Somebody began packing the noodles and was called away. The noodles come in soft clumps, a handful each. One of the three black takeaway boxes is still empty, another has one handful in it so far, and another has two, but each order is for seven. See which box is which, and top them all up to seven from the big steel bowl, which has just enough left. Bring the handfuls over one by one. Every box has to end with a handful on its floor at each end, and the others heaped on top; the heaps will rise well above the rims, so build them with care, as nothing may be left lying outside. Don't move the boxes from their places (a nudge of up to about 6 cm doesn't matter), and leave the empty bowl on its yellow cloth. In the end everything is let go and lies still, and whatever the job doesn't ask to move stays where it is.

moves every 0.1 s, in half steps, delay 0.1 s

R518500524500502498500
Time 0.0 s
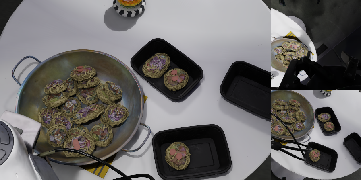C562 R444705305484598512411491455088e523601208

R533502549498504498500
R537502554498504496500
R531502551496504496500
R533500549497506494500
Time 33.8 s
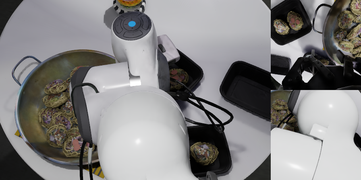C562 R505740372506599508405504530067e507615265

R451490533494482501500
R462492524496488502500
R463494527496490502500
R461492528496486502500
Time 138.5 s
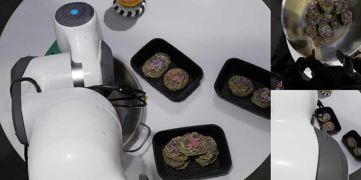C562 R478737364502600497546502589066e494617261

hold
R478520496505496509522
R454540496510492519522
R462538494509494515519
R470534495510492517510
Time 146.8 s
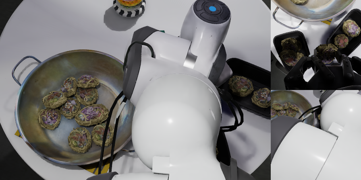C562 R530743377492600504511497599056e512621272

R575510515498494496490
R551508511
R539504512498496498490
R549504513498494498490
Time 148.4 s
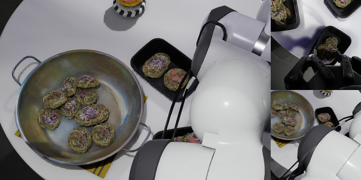C562 R577747386499600501499499600056e528637286

R539514512
R549528513500496500490
R549536509
R527540511500498500490
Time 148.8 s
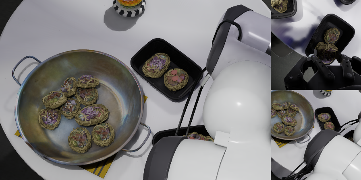C562 R586751388500600500497500600056e532643289

R519540512
R511542509
R512538505
R506522505
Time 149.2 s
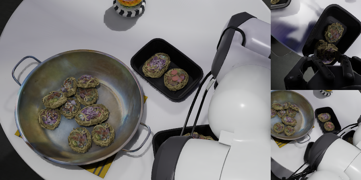C562 R590759389501600499497501600056e535649291

R500518504
R500518504
R502522502
R502518504
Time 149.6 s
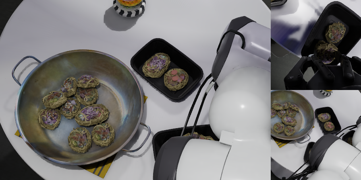C562 R590762389500600499497501600056e535651292

R500512504
R500512504
R502518502
R502520502
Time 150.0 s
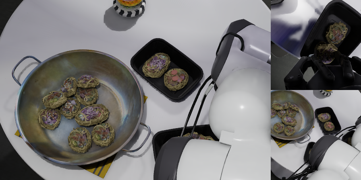C562 R590765389500600499497501600056e536653293

R502512504
R500504504
R500500504
hold
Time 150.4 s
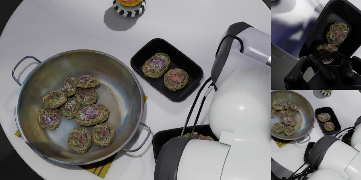C562 R590767389501600500496500600056e536654293

hold
R500502500500500502514
R500502500500498500513
R502500500500498500513
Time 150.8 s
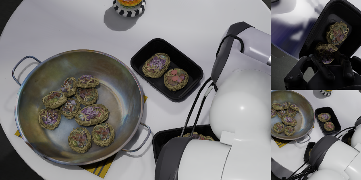C562 R590767389500600500497500600056e536654293

R500500502500500500507
R500480500
R500462500
R492434495
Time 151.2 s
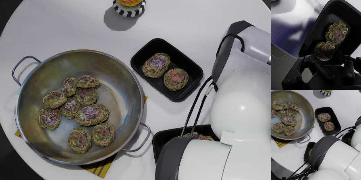C562 R590765390500600500496500600069e536653293

R487422493
R449430489498494500500
R419442486498486500500
R411470484498484498500
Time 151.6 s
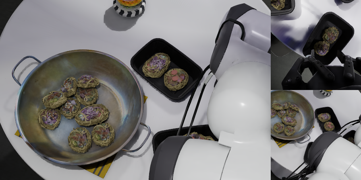C562 R584750389499600500493500600069e533644289

R425486485500488498500
R439500486500490500500
R461500490500492500500
R455494492500490500500
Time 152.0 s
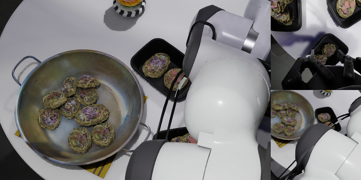C562 R568747387499600499484500599069e525636285

R447492489498488500500
R427492489498484500500
R452494493500490498500
R459496492500490498500
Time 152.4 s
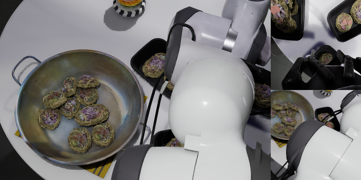C562 R555745386499600498475501597069e521632283

R453496488500486500500
R425492489498482500500
R451494491500490500500
R461496492500490500500
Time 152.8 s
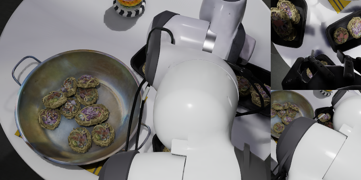C562 R544744385499600498466502594069e517629280

R453496489500484500500
R425492489498482500500
R451494491500490500500
R463496492500490500500
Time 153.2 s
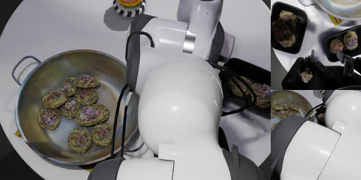C562 R533743384499600497457502590069e514627279

R455496490500486500500
R431494489498484500500
R429494489498484500500
R441494490498484500500
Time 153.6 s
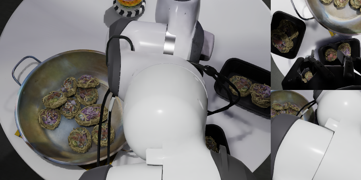C562 R522742382498600497449502586069e511625277

R455494492500488500500
R449492489500488500500
R443494489500486502500
R459496492500490500500
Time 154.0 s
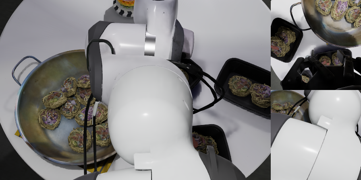C562 R511741381498600496441502580069e509624275

R461496492498492500500
R461496492498490500500
R440492492500490500500
R442494493500490500500
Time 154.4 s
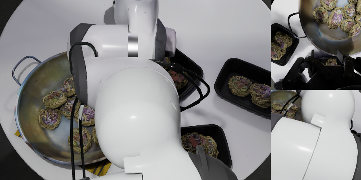C562 R501740380497600495434502576069e506623274

R457496492500492500500
R463496492498492500500
R462494494500494500500
R462494494500494500500
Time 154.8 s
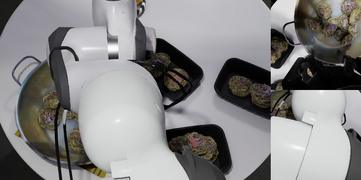C562 R489739378497600495430501571069e503623273

R480498496
R486498497
R486498497500498498500
R480498496
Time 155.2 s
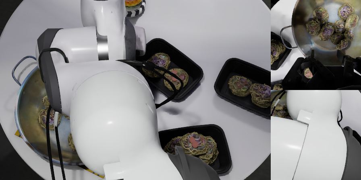C562 R484738378497600495428501569069e502623273

R486498497
R492498499498498500500
R492498497
R486500499
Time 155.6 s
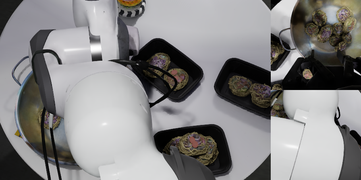C562 R481738377497600495427502569069e501623273

R486500497
R492500499
hold
hold
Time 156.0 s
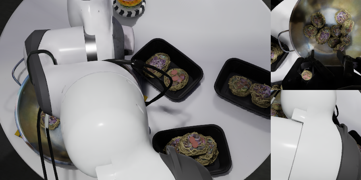C562 R478738377497600494427502568069e500623273

hold
hold
R490520481496496500519
R476540462492492501519
R477538468494494501517
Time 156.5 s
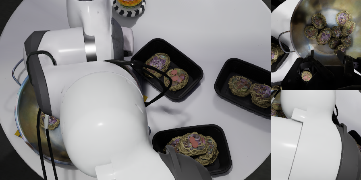C562 R477740375497600492426503567076e500624273

R476534474494496503507
R477534466487494505500
R481530472490494503500
R480530478492494503500
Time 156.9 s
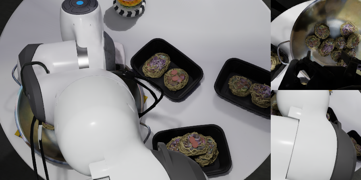C562 R472748368496599485423507563088e499626274

R479528472490492503500
R473540463487492505500
R477542472490494503500
R482538476492496503500
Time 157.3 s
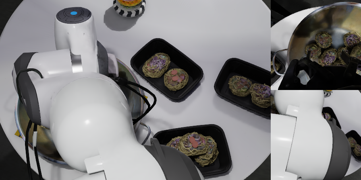C562 R468755361496597477420510558088e497629277

R484536478494496503500
R488538483496496504500
R493538485
R495536487
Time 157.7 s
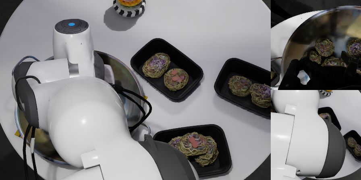C562 R465763357495596473418512556088e496632279

R495530489
R497518494
R498516496
R498516496
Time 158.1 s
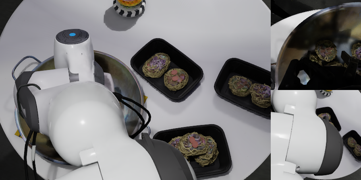C562 R465768355495596473418512556088e495634281

R497520494
R496514496
R496510498
R498510498
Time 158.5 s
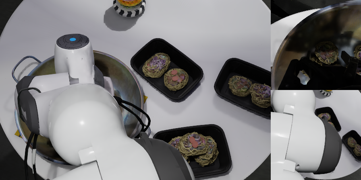C562 R465771354495596473418512556088e495635281

R498516496
R498514496
R498506498
hold
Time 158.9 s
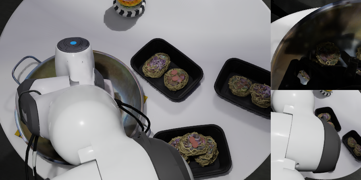C562 R465774354495596473418512556088e494636282

hold
hold
hold
hold
hold
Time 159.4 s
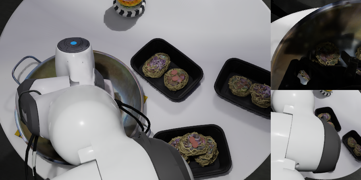C562 R465774354495596473418511556088e494636282

hold
hold
R500500500500500500460
R500500500500500500460
R500500500500500500460
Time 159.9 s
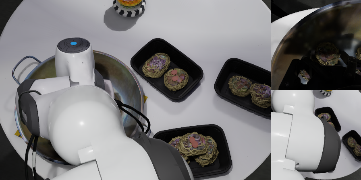C562 R464774354495596473418511556079e494636282

R500500500498500500460
R500500498498500500460
R500502498498500500460
R500500500500500500460
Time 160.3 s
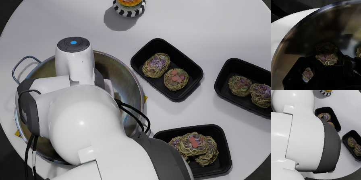C562 R464773354495596473418511556064e494636282

R500498500500500500460
R500488502500500500460
R500478504
R499462506
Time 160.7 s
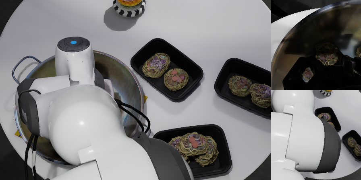C562 R464773354494596472418511556064e495635281

R499452508
R503440510502502498490
R507430515
R532422521508508497490
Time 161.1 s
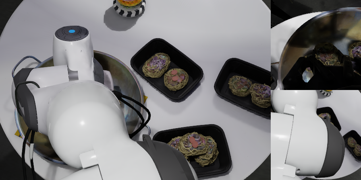C562 R464765355494596473418511556063e495632279

R556420525513514495490
R578428527515514493490
R578434527515514493490
R575438531513514495490
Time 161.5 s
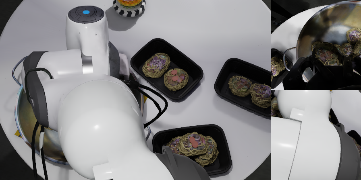C562 R476748361495598482424508564063e500623272

R578438529512512497490
R547460516506506497490
R514486501
R490506497
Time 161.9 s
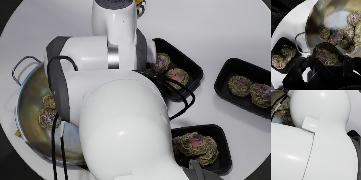C562 R488738366496599488429505570063e505618267

R498502504
R506494505
R504494502
hold
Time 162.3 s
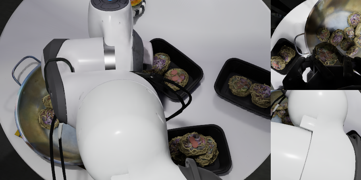C562 R488739366496599488429506570063e504618268

hold
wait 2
R529502511500502500490
R556506521500504500490
R562506524500504500490
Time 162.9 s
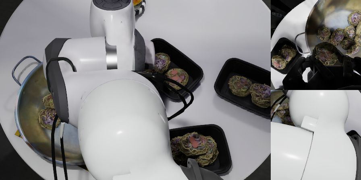C562 R491738367497599488429506570063e505618268

R554508523500506500490
R550506523500508502490
R566506526500510502490
R546506518
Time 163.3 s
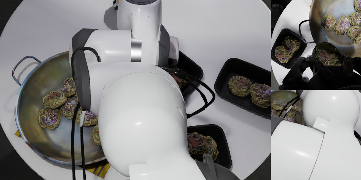C562 R504740372496599489433506574063e508620271

R537504518500506500490
R542506520500510500490
R570508527500512500490
R548506519498506502490
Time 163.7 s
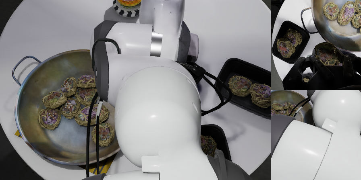C562 R515741375496599489438506579063e511623274

R537504518498506500490
R542504522500510500490
R570508527500512500490
R548506519500508502490
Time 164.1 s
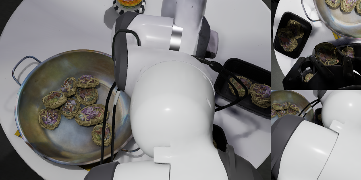C562 R526742379496599489444507582063e514626278

R538504520500508500490
R542504522500510500490
R570508527498512500490
R546506518500508502490
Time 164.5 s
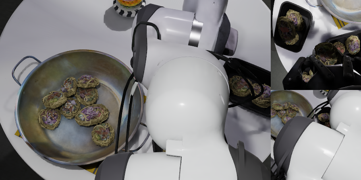C562 R537743383495599489450507586063e517630281

R536504520500506500490
R542504520500508500490
R562506524500510500490
R566508526500510502490
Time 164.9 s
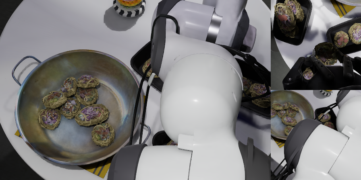C562 R547744387495599490456507590063e521635285

R558506528500510500490
R540504522498508500490
R546508520498508502490
R554506523500508502490
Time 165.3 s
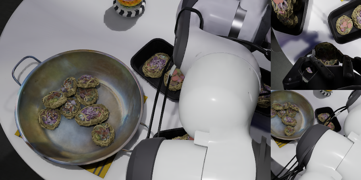C562 R558746391494599490462508592063e526642289

R562514526500508500490
R556522523500506500490
R536530522500504500490
R531534517500506500490
